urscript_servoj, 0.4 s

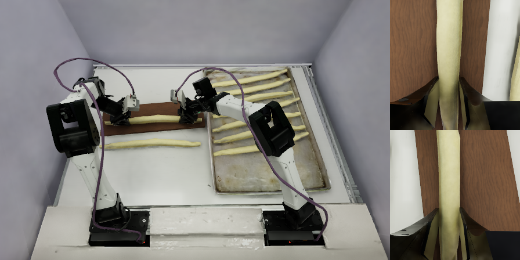R joints 34 136 102 -13 -40 -40, 421 101 41, 6 82 -57, 100 -3 6, 27. L joints 13 123 93 -61 39 97, 411 324 39, 12 -61 -78, -99 -14 -4, 27. Camera -109 45 859, 50 -1 -87, -1 -100 1
servoj([0.5973, 2.3777, 1.7829, -0.2265, -0.6980, -0.6919]) # right
rq_move(172) # right
servoj([0.2278, 2.1536, 1.6194, -1.0651, 0.6737, 1.6906]) # left
rq_move(173) # left

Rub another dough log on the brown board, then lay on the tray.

servoj([0.5989, 2.3678, 1.7967, -0.2827, -0.7326, -0.6654]) # right
rq_move(218) # right
servoj([0.2241, 2.1425, 1.6149, -1.1077, 0.6552, 1.6945]) # left
rq_move(218) # left
